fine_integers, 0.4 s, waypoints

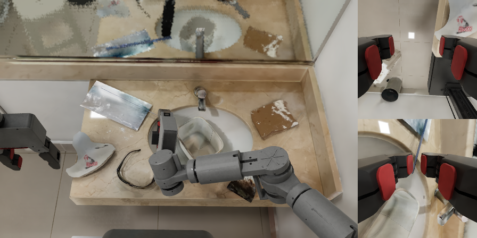R 614 38 22, 79 11 -60, 61 -12 78, 33. L 384 436 130, 0 1 -100, 0 -100 -1, 106. Camera -12 -25 1155, 48 0 -88, 1 -100 1
61427,3834,2181,17702,16539,9880,3264,38388,43574,13027,-31352,-62,-20,10600

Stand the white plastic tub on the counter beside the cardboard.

60780,3734,2696,17712,16522,9882,7347,38386,43578,13027,-31349,-85,-28,10600
